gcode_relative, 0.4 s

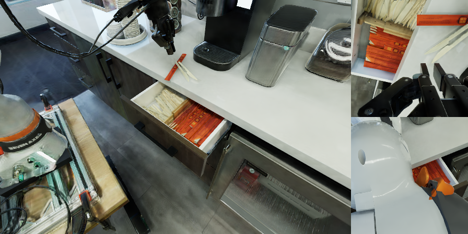R 521 -52 138, 17 -24 -96, 85 53 1, 14. Camera 190 -531 451, 38 53 -76, 80 -60 -2

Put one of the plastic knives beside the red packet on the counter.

G91 G1 X35.1 Y9.6 Z-39.8 A-1.3 B0.1 C-16.1 S15.2
